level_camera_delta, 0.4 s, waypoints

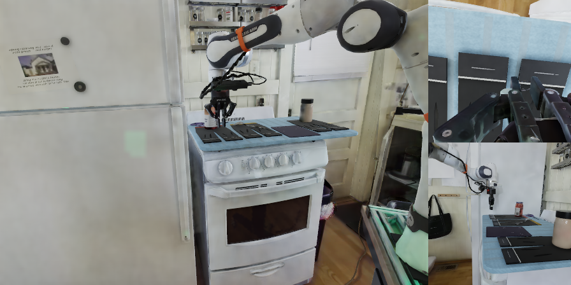R 23 190 912, 1 100 1, -95 1 -32, 18. Camera 311, -1 28 96, 100 4 0

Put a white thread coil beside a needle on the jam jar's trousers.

R453549505498510500482
